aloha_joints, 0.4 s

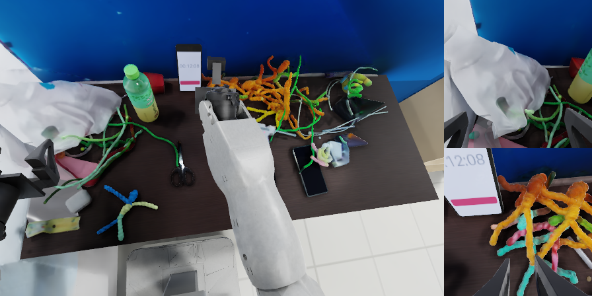R joints -2 -2 12 93 -24 -54 -27, 607 -146 84, 61 -4 -79, -7 -100 -1, 23. L joints -32 2 3 -125 5 25 0, 443 239 204, 93 -1 -37, 0 -100 3, 89. Camera 272 -61 626, 31 -16 -94, -13 -98 13
[-0.553, 0.042, 0.055, -2.186, 0.088, 0.440, 0.009, 0.99, -0.042, -0.032, 0.205, 1.617, -0.410, -0.942, -0.465, 0.26]

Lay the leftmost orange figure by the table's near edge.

[-0.553, 0.042, 0.055, -2.186, 0.088, 0.440, 0.009, 1.00, -0.047, -0.035, 0.203, 1.614, -0.404, -0.939, -0.462, 0.27]
